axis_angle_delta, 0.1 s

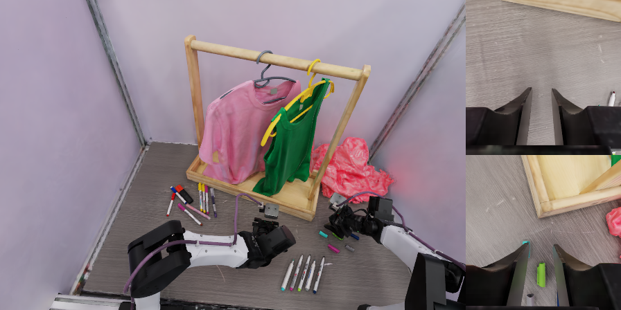R 331 -274 75, 53 60 -60, 82 -54 18, 32. L 258 -37 73, 77 -16 -62, -16 -99 6, 27. Camera -104 59 864, 68 4 -73, 7 -100 1

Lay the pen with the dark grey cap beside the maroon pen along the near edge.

right position: -0.2 0.4 0.1; rotation: 0.93 -0.12 0.34 1.4; gripper: 3.2
left position: 2.6 3.1 0.6; rotation: -0.15 -0.18 0.97 3.1; gripper: 2.8
